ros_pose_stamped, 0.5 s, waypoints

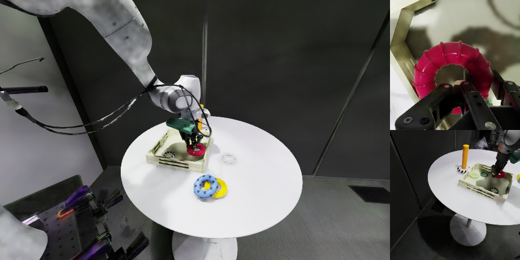R 612 44 51, 0 1 -100, -16 99 1, 29. Camera 215 -397 477, 61 63 -48, 72 -70 0
pose: {position: {x: 0.6120, y: 0.0444, z: 0.0509}, orientation: {x: 0.083, y: -0.997, z: -0.004, w: 0.002}}
gripper: {position: 0.0290}

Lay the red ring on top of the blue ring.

pose: {position: {x: 0.5508, y: -0.0512, z: 0.1197}, orientation: {x: 0.080, y: -0.989, z: 0.079, w: -0.096}}
gripper: {position: 0.0000}
